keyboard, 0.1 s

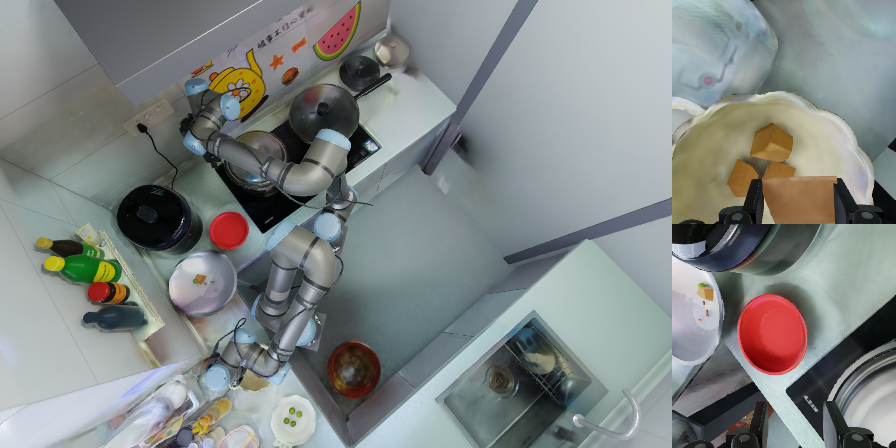R -478 1233 595, -5 88 -47, 10 47 87, 40. L -363 1449 -175, 1 100 4, 17 -4 98, 46. Camera 1582, 0 96 27, 100 0 0

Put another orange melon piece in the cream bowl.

L> d14 r1 s4 q4 l2
